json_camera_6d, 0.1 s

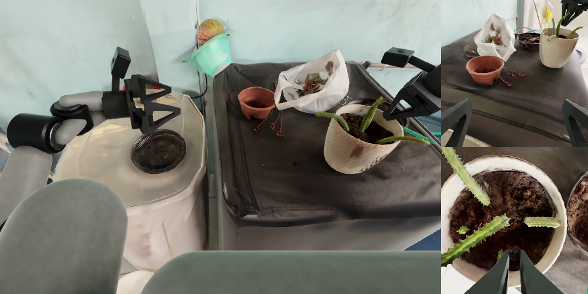R 385 -73 493, -26 46 85, 73 -49 48, 10. L -112 -105 490, 92 -16 35, 36 66 -65, 89. Base. Camera 472, -1 -70 -72
{"right": {"position": [0.385, -0.073, 0.493], "rotation": [-0.633, -0.745, 0.210, 0.730, -0.485, 0.481], "gripper": 0.010}, "left": {"position": [-0.112, -0.105, 0.490], "rotation": [0.128, -0.730, -0.671, 0.363, 0.664, -0.653], "gripper": 0.089}, "base": [0.000, 0.000, 0.000]}

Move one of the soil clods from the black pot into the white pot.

{"right": {"position": [0.385, -0.070, 0.496], "rotation": [-0.627, -0.749, 0.212, 0.740, -0.488, 0.462], "gripper": 0.004}, "left": {"position": [-0.112, -0.105, 0.490], "rotation": [0.128, -0.729, -0.672, 0.364, 0.665, -0.652], "gripper": 0.089}, "base": [0.000, 0.000, 0.000]}
